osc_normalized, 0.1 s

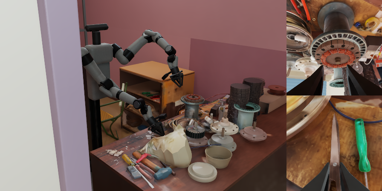R 618 43 24, 65 28 -71, 38 -93 -2, 15. L 520 319 272, 37 17 -91, -37 93 2, 33. Camera 1700 -1135 871, -69 64 -34, 68 73 0

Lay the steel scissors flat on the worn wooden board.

[0.000, 0.000, 0.000, 0.000, 0.000, 0.000, 1.00, 0.000, 0.000, 0.000, 0.000, 0.000, 0.000, 0.26]
